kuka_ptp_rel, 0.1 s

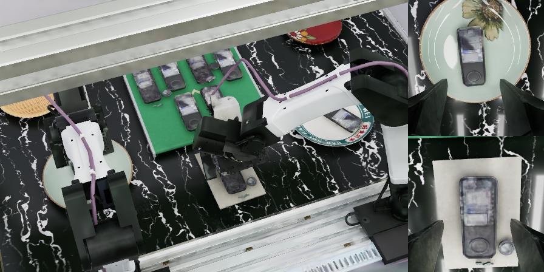R joints 65 108 68 -32 31 60, 218 12 38, 58 -1 -81, 0 -100 1, 78. L joints -1 71 48 -33 -1 -1, 291 308 119, 57 1 -82, 1 -100 0, 64. Camera -522 323 1198, 57 -20 -80, -33 -94 0

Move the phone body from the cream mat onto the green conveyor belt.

R: PTP_REL {A1 0.01, A2 0.20, A3 -0.15, A4 0.30, A5 0.00, A6 0.01}
R: GRIP(77.9)
L: GRIP(64.3)
